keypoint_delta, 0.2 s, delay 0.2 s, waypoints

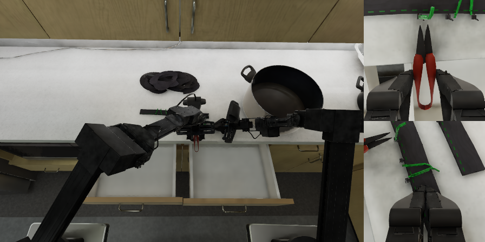R 149 749 365, -73 63 26, 34 0 94, 0. L 70 738 300, 13 99 0, 99 -13 0, 23. Camera 766, 1 89 46, 100 -1 0

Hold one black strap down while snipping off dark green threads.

R496507497502503496501504496 L501501507502501502493501502
